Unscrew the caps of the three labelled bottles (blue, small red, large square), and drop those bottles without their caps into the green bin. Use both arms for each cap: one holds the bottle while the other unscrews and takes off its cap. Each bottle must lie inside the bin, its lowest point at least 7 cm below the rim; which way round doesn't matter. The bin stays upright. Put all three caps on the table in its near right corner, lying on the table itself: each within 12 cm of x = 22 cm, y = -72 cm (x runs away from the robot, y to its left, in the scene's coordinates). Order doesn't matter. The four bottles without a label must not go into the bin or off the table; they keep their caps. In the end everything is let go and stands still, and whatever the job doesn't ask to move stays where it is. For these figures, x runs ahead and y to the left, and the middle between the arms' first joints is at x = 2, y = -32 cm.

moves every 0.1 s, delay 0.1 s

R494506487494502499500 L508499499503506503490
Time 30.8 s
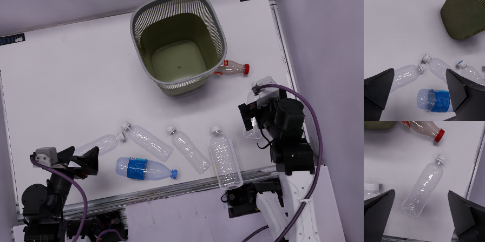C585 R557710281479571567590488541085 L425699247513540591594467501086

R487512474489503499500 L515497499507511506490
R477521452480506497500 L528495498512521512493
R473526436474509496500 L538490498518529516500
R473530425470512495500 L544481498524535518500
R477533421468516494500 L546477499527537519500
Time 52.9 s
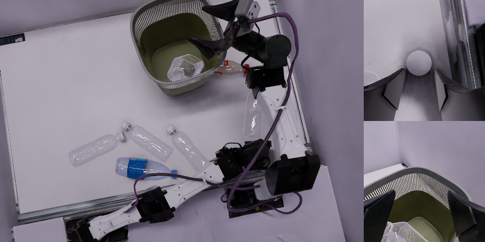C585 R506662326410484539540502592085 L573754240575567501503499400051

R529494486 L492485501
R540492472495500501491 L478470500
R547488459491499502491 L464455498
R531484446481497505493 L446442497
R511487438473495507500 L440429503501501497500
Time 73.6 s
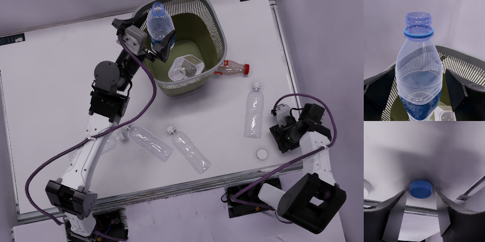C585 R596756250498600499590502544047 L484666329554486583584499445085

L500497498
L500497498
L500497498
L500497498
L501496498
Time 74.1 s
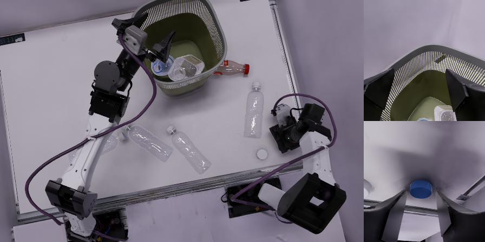C585 R596756250498600499590502544047 L484667329554486583584499445085

R501491501 L493494486
R501482501 L484493475
R501460502 L478494456500503504500
R501441503 L474487444503506506500
R499432511502505499538 L482491439504513514491
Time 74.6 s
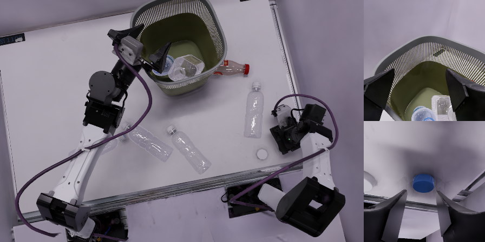C585 R597749250499600500590501544047 L479667317555492583583498445085

R492434512501510500538 L493501437504519521491
R480455518499521502527 L508518439501525529493
R470472525499530503500 L516540439497528535500
R464488536500539504500 L519553439494530538500
R463496543501545504500 L520560436492531540500
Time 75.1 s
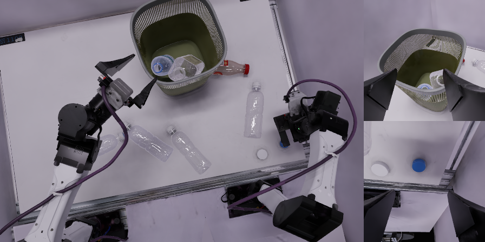C585 R593732260501600505597498525084 L477660292572503569566523429076

R464498549504549503500 L520560432491532540500
R464497553506551502500 L521553428492533540500
R465496556507552501500 L519544427494533538500
R466497560508552500500 L515540425494533538500
R466498562509552500500 L511539427494532536500
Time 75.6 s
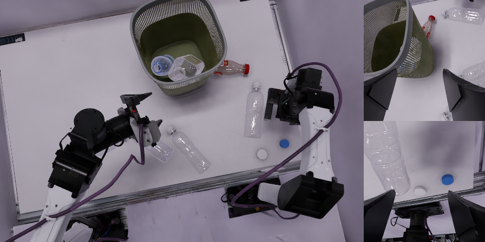C585 R579732276500600506596501472084 L484674267581543540524538411076

R467498562509552499500 L507539431493530536500
R468498562509553498500 L503538449493523530500
R469497563509553498500 L500538465493517525500
R470498562509553498500 L498536484493510517500
R470498560508552498500 L498530496494505512500
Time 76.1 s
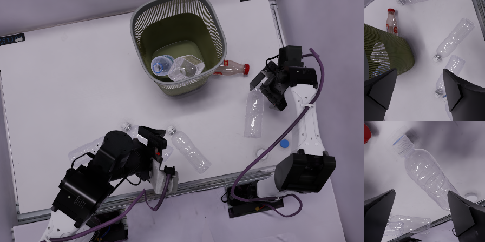C585 R566733297505599511566505425084 L487678246572567517487538408076

R470499557507552498500 L500522502495503507500
R470498555506552498500 L503519504495503505500
R472500550505550498500 L505517505495503504500
R474500546504549498500 L506517505496503503500
R482500533503540497500 L506515504496502502500
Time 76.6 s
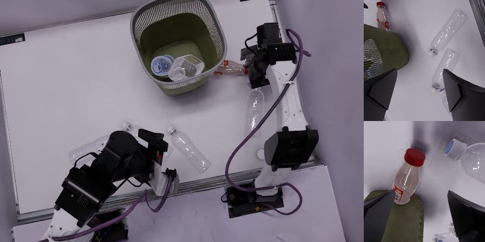C585 R554733319512598514517512402084 L486682246569571515484535408076

R488500522502531497500 L504509502497502501500
R496500508500520497500 L502503499
R500499503499513497500 L501500498
R501499502500508497500 L502498498
R501500502500505496500 L502497498
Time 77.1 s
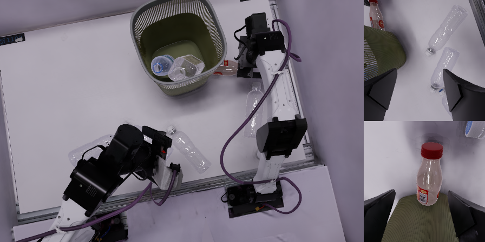C585 R551733324515598512492513401084 L486685247567573513482533407076

R500501501500503496500 L502497499
R500501501499502496500 L501497499
R499501501499501497500 L501498499
R499501502
hold
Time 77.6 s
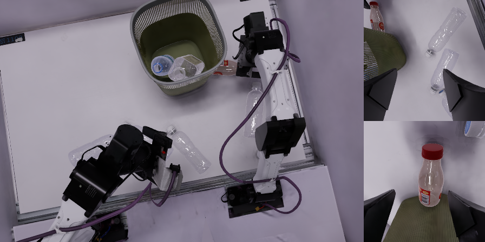C585 R551733325518598511490513401084 L487684246568572512482533407076

hold
hold
hold
hold
hold
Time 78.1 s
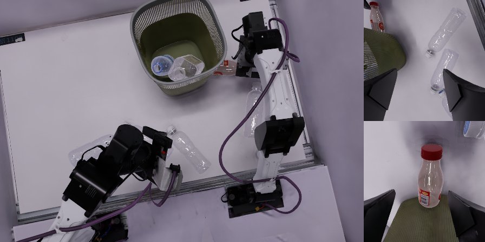C585 R551733324518598511490513401084 L487684246568572512481533407076

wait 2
R496506498
R493511496
R489520495
R485526494
R484527498503500501500
R484526503505500501500
R486524506506501501500
